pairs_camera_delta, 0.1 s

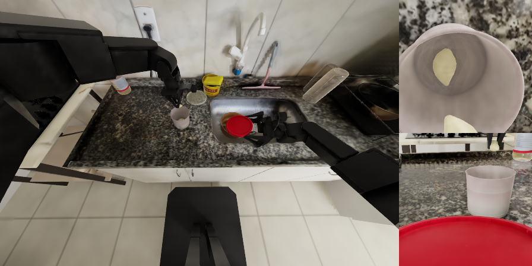R 201 -26 476, -98 -16 9, 18 -85 49, 97. L -102 -130 515, 7 63 77, -19 77 -61, 12. Base. Camera 520, 0 -50 -87

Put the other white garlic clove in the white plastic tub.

R: position x=+0 y=+0 z=+0 rotation rx=-0.1 ry=+0.0 rz=+0.1 grip=-4 | L: position x=-1 y=+7 z=+8 rotation rx=-0.1 ry=+0.1 rz=+0.2 grip=-5 | base forward=+0 left=+0 turn_left=+0.0
